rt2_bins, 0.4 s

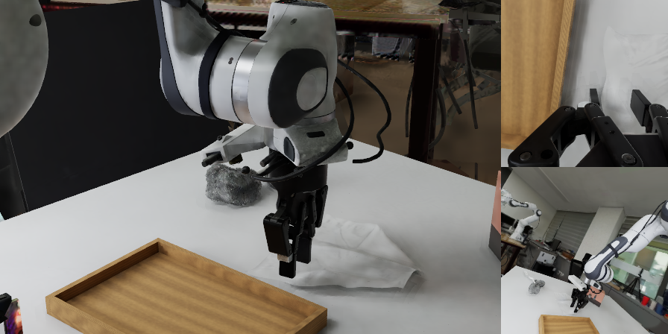R 548 210 25, -2 -1 -100, 93 36 -2, 41. Camera -115 -493 578, 59 71 -40, 77 -64 0

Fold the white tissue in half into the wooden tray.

0 128 128 119 128 128 128 138
